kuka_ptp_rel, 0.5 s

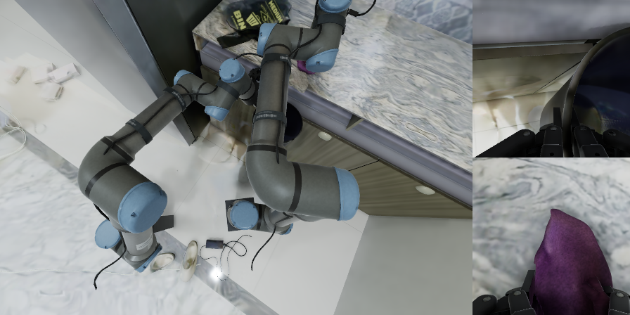R joints -105 -101 -73 -68 79 21, 607 -629 889, 38 -31 -87, -63 -78 0, 56. L joints -131 -122 -66 -57 74 -1, 478 -410 724, 10 -47 -88, -71 -65 26, 8. Camera 26 -224 1426, 29 -6 -95, -12 -99 3

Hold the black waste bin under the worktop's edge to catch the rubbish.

R: PTP_REL {A1 0.48, A2 1.95, A3 -1.85, A4 -0.84, A5 0.23, A6 0.73}
R: GRIP(18.7)
L: GRIP(0.0)
